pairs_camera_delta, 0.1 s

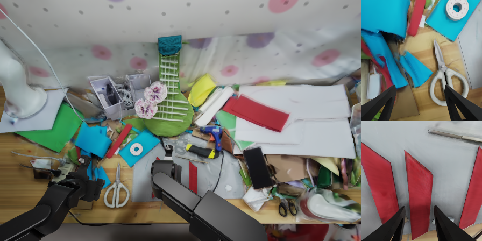R -44 229 787, 6 43 90, 100 3 -8, 41. L -312 216 710, 9 4 100, 97 22 -9, 69. Camera 836, 1 -43 -90

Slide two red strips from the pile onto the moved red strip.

R: position x=+0 y=+3 z=+7 rotation rx=+0.0 ry=+0.6 rz=+0.1 grip=-1 | L: position x=+0 y=+0 z=+0 grip=+1
